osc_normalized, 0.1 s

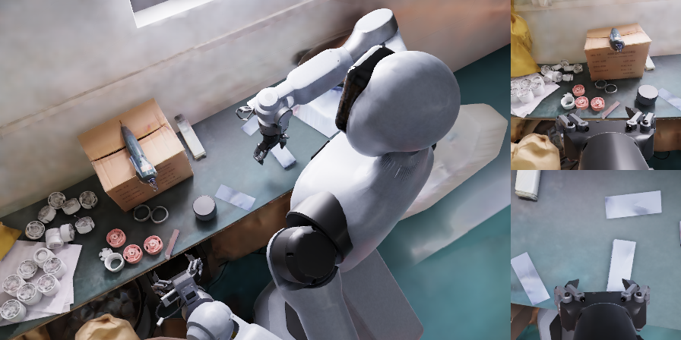R 361 -158 89, 2 -9 -100, -13 -99 9, 89. L 300 334 193, 78 -21 -59, -27 -96 -1, 90. Camera -123 473 1311, 34 -39 -86, -75 -66 0

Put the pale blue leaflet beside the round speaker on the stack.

[-0.015, 0.083, -0.009, 0.000, 0.006, 0.060, -0.99, 0.000, 0.000, 0.000, 0.000, 0.000, 0.000, -1.00]
